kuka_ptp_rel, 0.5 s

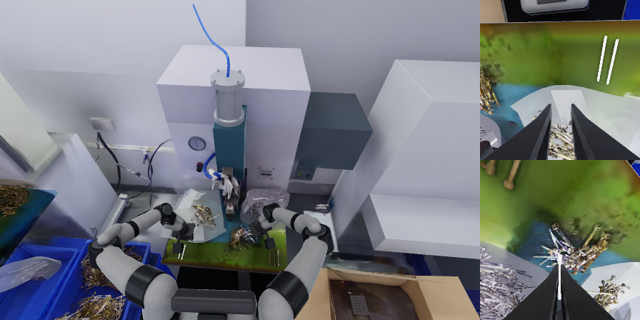R joints -74 32 -94 -78 -81 -44 -2, 420 -119 103, 6 23 -97, -49 85 17, 2. L joints -63 54 -78 -88 -61 -53 -24, 381 205 115, -1 -21 -98, 6 98 -21, 20. Camera -122 -59 1201, 69 2 -72, 3 -100 0

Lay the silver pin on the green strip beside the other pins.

R: PTP_REL {A1 3.05, A2 3.05, A3 2.27, A4 -6.37, A5 11.82, A6 4.26, A7 -6.21}
R: GRIP(0.5)
L: PTP_REL {A1 1.89, A2 -0.34, A3 2.22, A4 -0.92, A5 0.94, A6 0.09, A7 6.88}
L: GRIP(21.1)
